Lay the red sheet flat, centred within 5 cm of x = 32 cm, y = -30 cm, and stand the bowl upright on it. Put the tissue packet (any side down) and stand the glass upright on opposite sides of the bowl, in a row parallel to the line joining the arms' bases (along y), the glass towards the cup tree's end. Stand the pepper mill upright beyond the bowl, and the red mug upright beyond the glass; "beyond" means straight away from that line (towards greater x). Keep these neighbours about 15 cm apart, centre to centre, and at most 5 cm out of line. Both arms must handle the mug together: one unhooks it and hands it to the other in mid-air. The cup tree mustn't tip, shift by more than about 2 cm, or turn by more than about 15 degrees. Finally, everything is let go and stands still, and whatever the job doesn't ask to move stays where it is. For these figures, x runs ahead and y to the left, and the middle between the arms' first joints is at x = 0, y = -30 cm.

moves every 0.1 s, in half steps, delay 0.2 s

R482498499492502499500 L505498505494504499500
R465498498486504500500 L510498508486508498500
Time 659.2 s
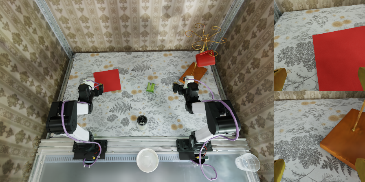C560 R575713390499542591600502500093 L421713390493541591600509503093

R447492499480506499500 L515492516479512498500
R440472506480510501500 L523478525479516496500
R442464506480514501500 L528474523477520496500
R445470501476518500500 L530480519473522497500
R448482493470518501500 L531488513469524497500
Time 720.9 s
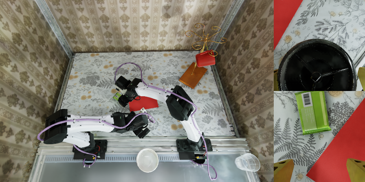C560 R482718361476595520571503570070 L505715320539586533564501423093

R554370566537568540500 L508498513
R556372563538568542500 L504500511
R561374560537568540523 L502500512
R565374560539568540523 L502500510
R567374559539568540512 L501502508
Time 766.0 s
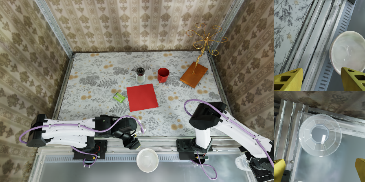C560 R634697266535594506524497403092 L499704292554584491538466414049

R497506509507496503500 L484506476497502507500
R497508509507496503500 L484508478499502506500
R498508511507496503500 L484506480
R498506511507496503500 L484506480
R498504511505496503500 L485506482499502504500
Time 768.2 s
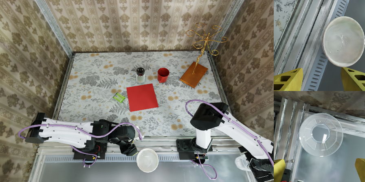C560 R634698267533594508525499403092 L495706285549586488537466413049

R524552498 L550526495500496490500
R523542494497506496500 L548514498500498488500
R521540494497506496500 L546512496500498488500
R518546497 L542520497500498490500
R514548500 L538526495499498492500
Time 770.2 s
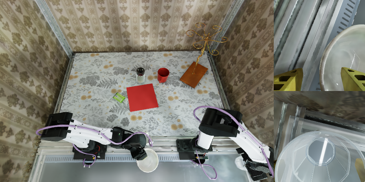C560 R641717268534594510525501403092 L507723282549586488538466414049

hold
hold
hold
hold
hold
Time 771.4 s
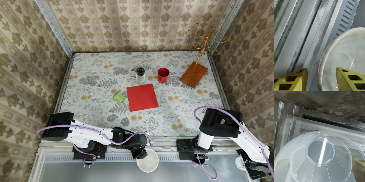C560 R641718268533594508524500403081 L508723282550586488537466414034

R498500500500500500495 L500498500500500500490
R498500500500500500495 L500498500500500500490
R498500500500500500505 L500498500500500500490
L500498500500500500492
L500498500500500500494
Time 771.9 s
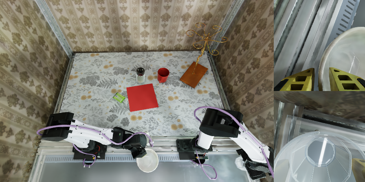C560 R641718268533594508524500403081 L508723282550586488537466414017

L500498500500500500495
L500498500500500500495
L500498500500500500495
L500498500500500500495
R498462500 L500460500500500500505
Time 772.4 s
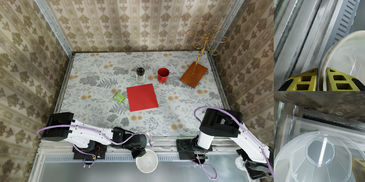C560 R641718268533594508524500403081 L508723282550586488538466414008

R498424500 L500420500
R492394526500490500500 L497392519500496500500
R492372550497480494500 L505374538501492492500
R489396575496472490500 L501406555501488492500
R477432591499468494500 L491448566500486498500
R469464591502470498500 L487476563500488502500
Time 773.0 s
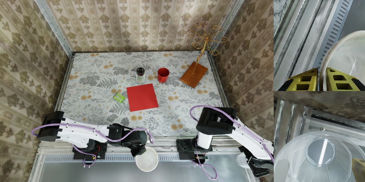C560 R640707272531595510529500404081 L507710285550586490540466415008

R468476587502470498500 L490480559500492498500
R470484586502472498500 L499472555499494492500
R472486584502474498500 L503470554498494490500
R474486584502474498500 L505468554498496488500
R474486582501476496500 L505468552498496488500
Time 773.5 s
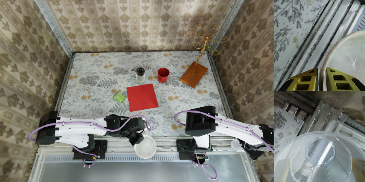C560 R633703291527595517552500415081 L503710298547588498552470420008

R474486582501478496500 L507468552498496488500
R471486580501478496500 L507468552498496488500
R469486576501480496500 L507468554498496488500
R468486575503480495500 L510468555498496488500
R462486572503480493500 L512468557498496488500
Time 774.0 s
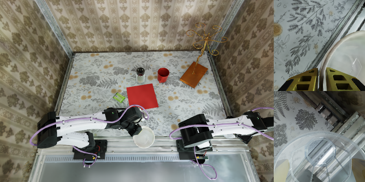C560 R626703308522595522570501429081 L501710310546589502560470425008

R459486570503480493500 L514472556498496488500
R457486568503480493500 L512476557496496489500
R454484565505482493500 L512476557498496488500
R452486563505482495500 L515474560498496488500
R452484563507482493500 L516472560500496488500
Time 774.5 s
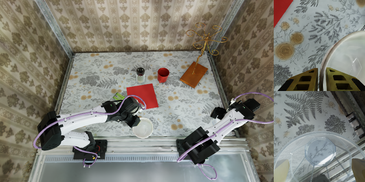C560 R616703323515595526585501447081 L498709322546588506567470432008

R450484561507482493500 L517472562500496488500
R448484562509482492500 L515472562500496488500
R450482563509484494500 L515472564500496488500
R448482564511484494500 L513472565500494488500
R446482566511484494500 L513474565500494488500
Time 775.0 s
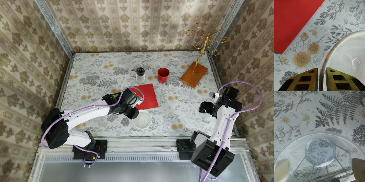C560 R601704333509596527594501466081 L497710334545589510572470438008

R445480570513482494500 L513476565502494487500
R444478573515482493500 L512476567502494487500
R442474577517482495500 L512474569502494487500
R441468581520482497500 L514472571502494486500
R438462588520480497500 L515472573504494485500
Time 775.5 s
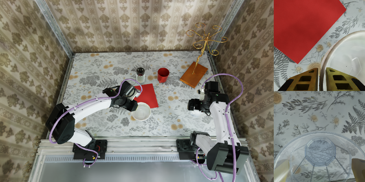C560 R587706340503597525599501486081 L494710345544589514578470445008

R435458592522480498500 L514474571504494485500
R431458593524478500500 L515476573504494487500
R429460592522478500500 L515474575504494487500
R424460590522476500500 L513472577506494487500
R423460593523476502500 L511474575506494487500
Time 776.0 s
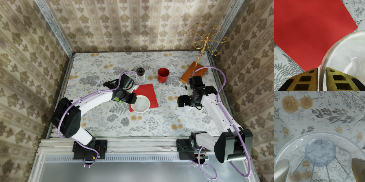C560 R573707349499597524600500505081 L493710357542589517583470453008

R419460593523476504500 L509480576504494487500
R416462592521474504500 L509484576504494487500
R414462590521472504500 L509488576504492487500
R412470588521470504500 L511496563506496487500
R409476587519468507500 L515504554506498487500
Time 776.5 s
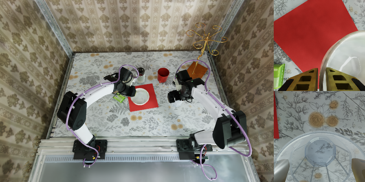C560 R559707359495597523598500522081 L491711369541589521587470460008

R415480582519470507500 L518506546508498486500
R429502571519474507500 L519510539508500486500
R440520561518480509500 L516512534508500486500
R454514551518486509500 L513510526506500487500
R464524541516490507500 L509516519502500489500
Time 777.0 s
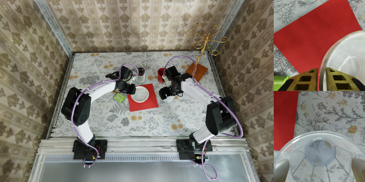C560 R547711367492597524593499537081 L491715374541589523587470462008

R473528529514492508500 L509516515500502490500
R474530527511492506500 L509514515502502489500
R476526526511494506500 L509512515502502489500
R475510529512494508500 L508506513500502490500
R477508522509494505500 L509510515500502490500
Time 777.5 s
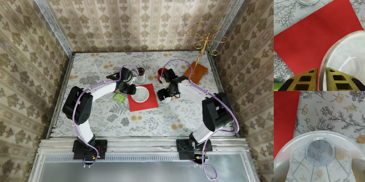C560 R545718370490596526592499540081 L492718375541588524587470462008

R482508515505494503500 L509514515500502490500
R484508511503494504500 L508516513500502490500
R484508511502494502500 L508520511500502490500
R483508509502494502500 L510518512502502489500
R487506506502494502500 L510518512502502489500
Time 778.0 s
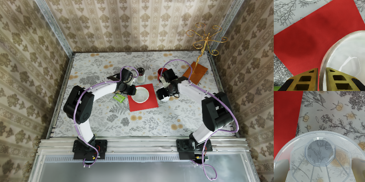C560 R544718372488595530592499540081 L492720376541588524587470462008

R489506504 L511512514502502489500
R492506501 L511506514502502489500
R494506501 L510502512500502490500
R494506499 L508502511500502490500
R496506499 L508504509501502492500
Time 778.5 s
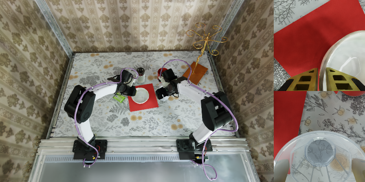C560 R543718373487594531591499541081 L492723376541588525587469462008

R497506496 L508502509501502492500
R499506496 L505502507499502492500
R501506496 L505502505
R501504496 L503500504
R501506496
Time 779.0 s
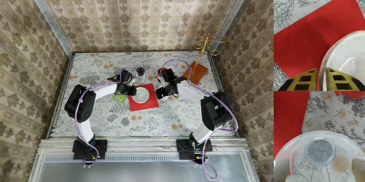C560 R542718374486594532591499542081 L492723377544586524586467462008

R501506496
R501504496
R501504496
R501504496
R501504496496500499514 L500500500500500500538
R501504496496500499512 L500500500500500500538
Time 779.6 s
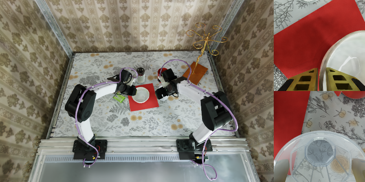C560 R542718374486594532591499542081 L493723377545586524586465462008

R501502496498500500509 L498500500500500502522
R502486502 L496502499
R503482504 L496502499
R503482504 L496502499
R503482504 L496502499
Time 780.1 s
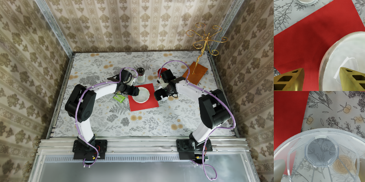C560 R542721373487595528590500543092 L493723377546585524585465461045

R503484504 L496502499
R503476504 L496492499
R502472502 L496482499
R505452493 L484458493
R508430488 L471436487
R510400486 L457408477
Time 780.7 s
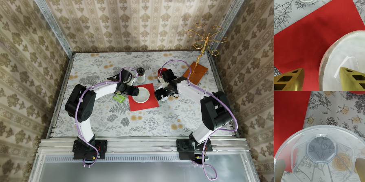C560 R542719372486595529590500543092 L493723377546586523585465461045

R511382482 L449382472
R514386477 L449374472
R517396471 L451382466
R516436475495502497500 L466424467
R511468484493502497500 L482460469496504499500
